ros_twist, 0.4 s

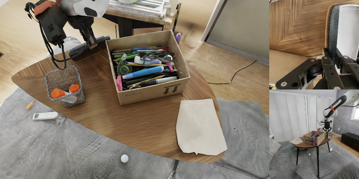R 594 58 74, -3 0 -100, -70 -71 2, 15. Camera 941 319 552, -42 -12 -90, -28 96 0

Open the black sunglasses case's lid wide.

twist: {linear: {x: 0.000, y: 0.000, z: -0.009}, angular: {x: 0.00, y: 0.00, z: 0.00}}
gripper: {position: 0.000}
